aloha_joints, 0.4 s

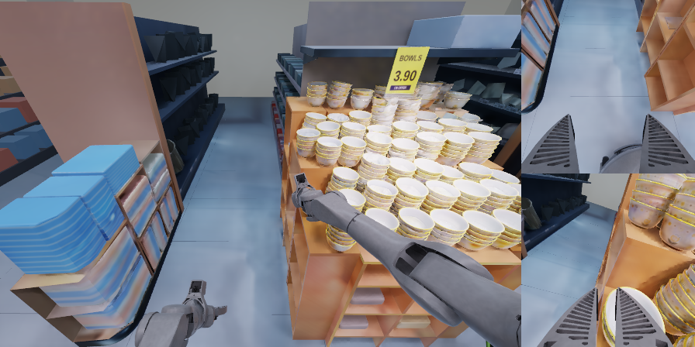R joints -11 -18 -46 -64 38 -32 -28, 822 -155 121, 85 -6 -53, 11 -95 28, 30. L joints 68 -1 0 -102 0 54 0, 437 220 -130, 49 -1 -87, 0 -100 2, 119. Base. Camera 55 23 723, 84 0 -54, 1 -100 0
[1.187, -0.013, 0.003, -1.775, -0.004, 0.943, 0.000, 0.99, -0.189, -0.306, -0.810, -1.121, 0.668, -0.558, -0.486, 0.25, 0.000, 0.000, 0.000]

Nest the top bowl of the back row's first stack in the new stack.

[1.187, -0.013, 0.003, -1.775, -0.004, 0.943, 0.000, 0.99, -0.042, -0.513, -0.985, -1.120, 0.883, -0.473, -0.353, 0.26, 0.000, 0.000, 0.000]
